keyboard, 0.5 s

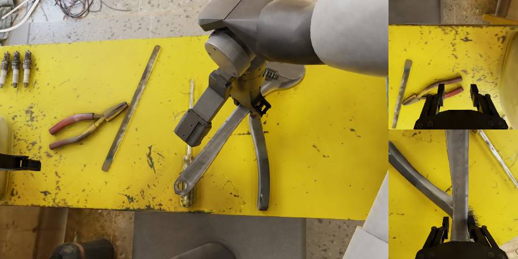R -75 751 182, -9 99 -9, -75 0 66, 30. L -507 727 81, 1 100 1, -100 1 4, 42. Camera 843, -22 96 18, 97 22 0

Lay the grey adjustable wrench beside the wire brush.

R> d60 r1 w5 k3 q20 j1 x30
